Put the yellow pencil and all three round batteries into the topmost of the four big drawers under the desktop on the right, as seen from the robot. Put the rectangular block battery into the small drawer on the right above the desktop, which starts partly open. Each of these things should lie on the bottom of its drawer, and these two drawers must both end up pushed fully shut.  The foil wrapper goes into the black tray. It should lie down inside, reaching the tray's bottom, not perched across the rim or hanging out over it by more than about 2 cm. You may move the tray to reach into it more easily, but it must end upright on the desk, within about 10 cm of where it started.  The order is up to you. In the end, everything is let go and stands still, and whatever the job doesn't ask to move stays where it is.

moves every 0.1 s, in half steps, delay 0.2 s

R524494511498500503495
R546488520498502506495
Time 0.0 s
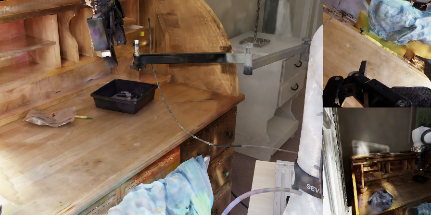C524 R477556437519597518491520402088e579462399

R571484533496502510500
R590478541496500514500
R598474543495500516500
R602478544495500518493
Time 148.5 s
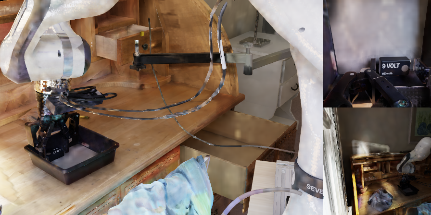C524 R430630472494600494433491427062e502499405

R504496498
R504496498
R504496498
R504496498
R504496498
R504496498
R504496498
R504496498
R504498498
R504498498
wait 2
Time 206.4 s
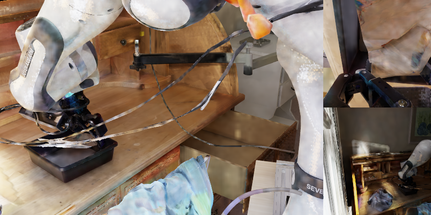C524 R454625479527593525420507560073e502503383

R473532497496502510490
R473526497497500508490
R472520499499500509490
R473514497498500511490
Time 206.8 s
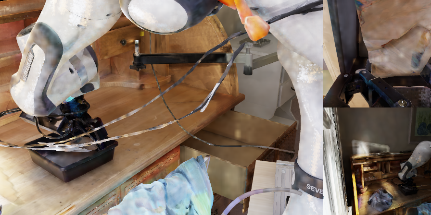C524 R454628479527593524421507560073e501504384

R473512497496502510490
R474510496496502510490
R474510496496502510490
R479510496497500508490
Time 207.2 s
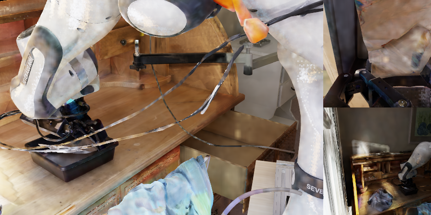C524 R453628479526593525421506560073e501505384

R485506498
R492504497
R497500498
hold
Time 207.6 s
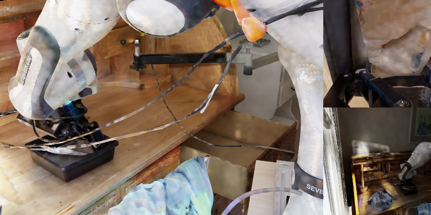C524 R451630478523594524421504561073e500505385

hold
hold
R501498498498500499514
R501498498498500499514
R501498498498500499514
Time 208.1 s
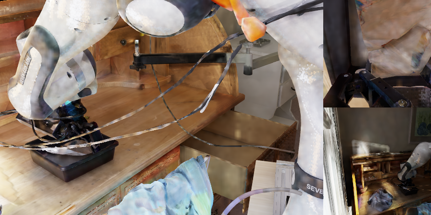C524 R451630478523594524421504561073e500505385

R501498498498500499508
hold
hold
hold
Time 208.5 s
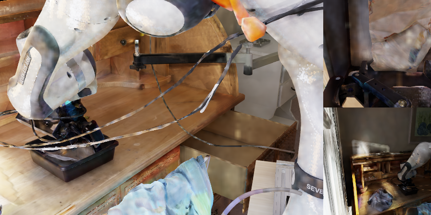C524 R451630478523594524421504561087e500505385

hold
hold
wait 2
R495474492
R489450488
